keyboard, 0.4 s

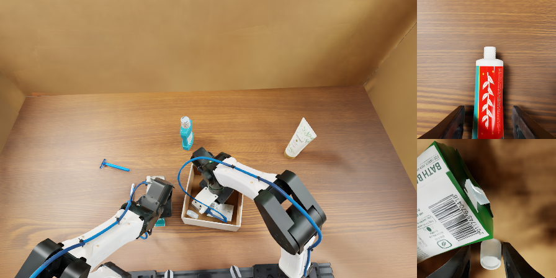R 36 836 239, 3 100 -2, -77 3 64, 30. L -164 837 209, -4 91 41, 100 1 8, 43. Camera 854, 1 87 49, 100 -1 0

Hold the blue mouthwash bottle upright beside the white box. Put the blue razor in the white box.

R> a12 r34 w15 i4 j3 L> d6 r44 w24 i5 q2 l3
